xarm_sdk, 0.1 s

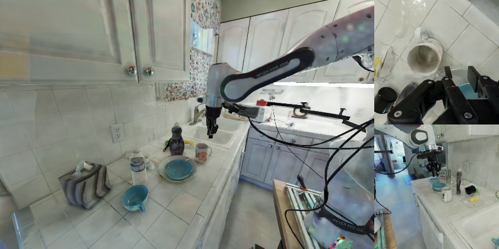R 521 -68 215, 7 -13 -99, -53 84 -14, 30. Camera 368 539 489, 41 -85 -33, -90 -44 2
arm.set_servo_cartesian([521.2, -67.6, 214.9, -171.8, -0.6, -148.0])
arm.set_gripper_position(291)

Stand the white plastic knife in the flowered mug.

arm.set_servo_cartesian([582.8, -49.9, 154.4, -173.0, 2.8, -134.9])
arm.set_gripper_position(263)
